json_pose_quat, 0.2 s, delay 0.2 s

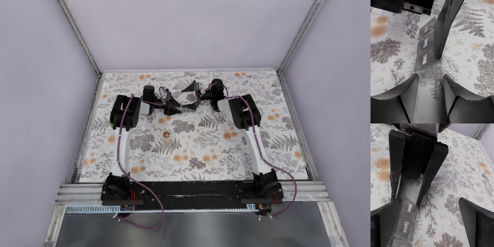R 490 34 66, -5 100 0, 95 5 31, 86. L 460 56 17, 1 -99 -11, -100 -1 0, 39. Camera -196 25 966, 51 0 -86, -1 -100 -1
{"right": {"position": [0.490, 0.034, 0.066], "rotation": [0.431, -0.402, -0.583, -0.559], "gripper": 0.086}, "left": {"position": [0.460, 0.056, 0.017], "rotation": [0.469, 0.528, -0.524, 0.476], "gripper": 0.039}}

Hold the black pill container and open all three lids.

{"right": {"position": [0.515, 0.031, 0.066], "rotation": [0.414, -0.418, -0.570, -0.574]}, "left": {"rotation": [0.469, 0.528, -0.525, 0.476], "gripper": 0.020}}
